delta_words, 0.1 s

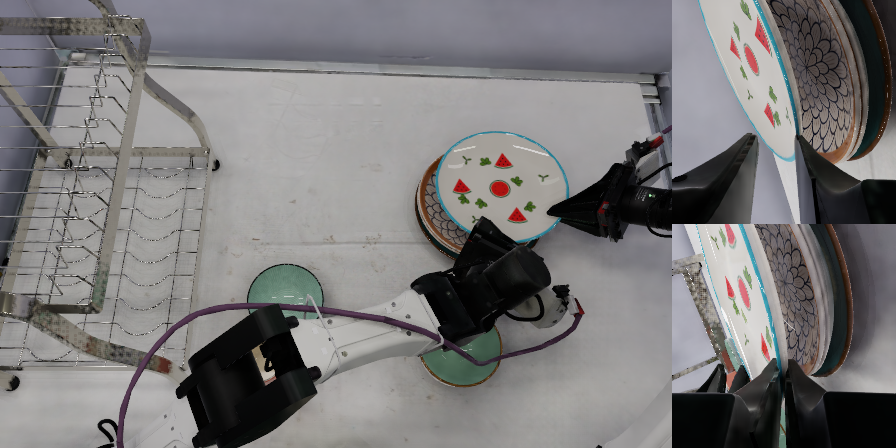R 354 816 418, -70 53 47, 46 85 -27, 3. L 228 797 369, 45 53 72, -24 85 -47, 28. Camera 908, 1 90 43, 100 -1 0

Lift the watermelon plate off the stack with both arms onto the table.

R left 2 down 1 near 3 tipnear 1 tipleft 1 close 3 L left 3 down 14 away 7 tipnear 1 tipleft 1 close 2
